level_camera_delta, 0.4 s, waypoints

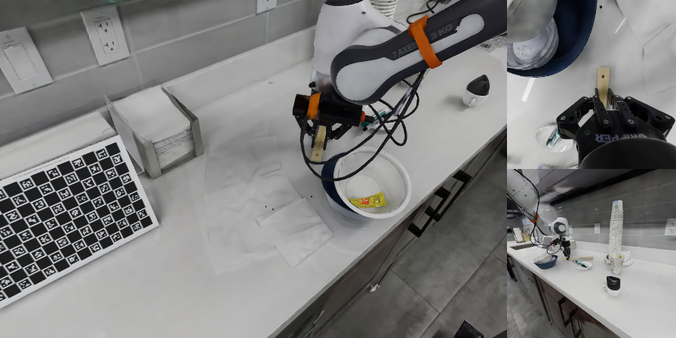R 175 569 611, 3 100 -1, -96 3 29, 25. Camera 590, 1 74 67, 100 -2 0

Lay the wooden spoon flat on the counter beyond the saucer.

R491507507501500503475
